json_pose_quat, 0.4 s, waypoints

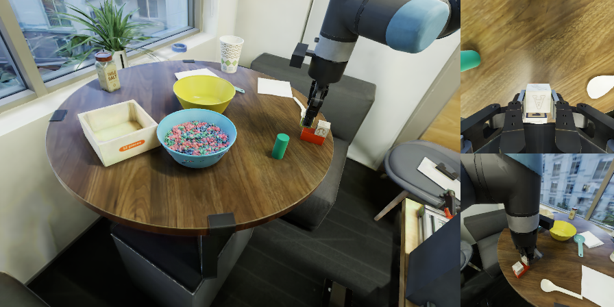R 456 -58 66, -1 0 -100, 24 -97 0, 29. Camera 352 516 392, 36 -66 -66, -83 -56 10
{"arm": {"position": [0.456, -0.058, 0.066], "rotation": [0.001, 0.992, 0.122, -0.003], "gripper": 0.029}}

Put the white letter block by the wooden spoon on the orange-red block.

{"arm": {"position": [0.450, -0.057, 0.066], "rotation": [0.004, 0.994, 0.112, -0.001], "gripper": 0.000}}
